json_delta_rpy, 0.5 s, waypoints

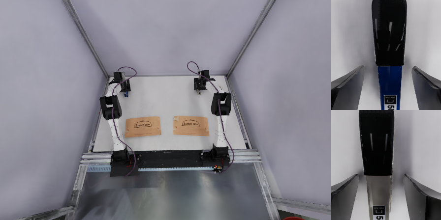R 594 -284 18, 60 1 -80, 2 -100 0, 66. L 588 376 25, 60 7 -79, 12 -99 0, 67. Camera -140 39 951, 49 -1 -87, -3 -100 0

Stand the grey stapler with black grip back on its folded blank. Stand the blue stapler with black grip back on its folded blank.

{"right": {"rotation": {"roll": -0.1, "pitch": 0.0, "yaw": 0.2}}, "left": {"position": {"x": -1.0, "y": -0.9, "z": -7.7}, "rotation": {"roll": -0.2, "pitch": 0.8, "yaw": 0.1}}}
